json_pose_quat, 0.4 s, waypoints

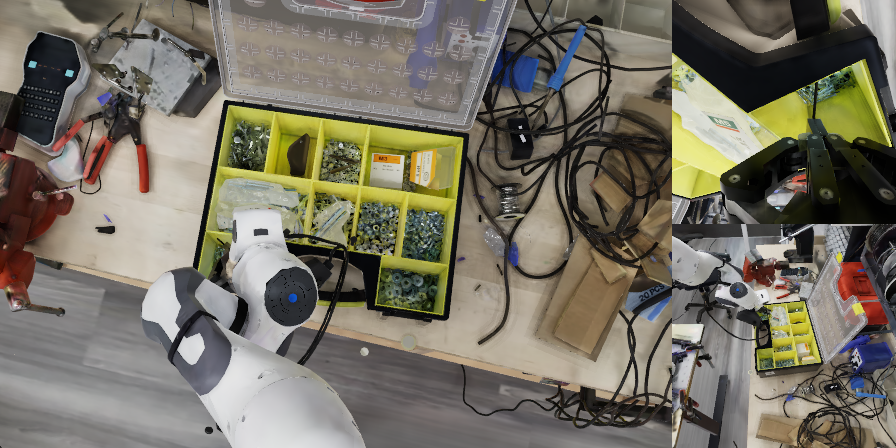R 515 303 88, 23 41 -88, -88 48 -1, 2. Camera 359 89 1247, 20 5 -98, 23 -97 0
{"arm": {"position": [0.515, 0.303, 0.088], "rotation": [0.210, -0.496, 0.833, 0.122], "gripper": 0.002}}

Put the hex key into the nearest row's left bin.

{"arm": {"position": [0.512, 0.302, 0.087], "rotation": [0.207, -0.497, 0.834, 0.122], "gripper": 0.000}}
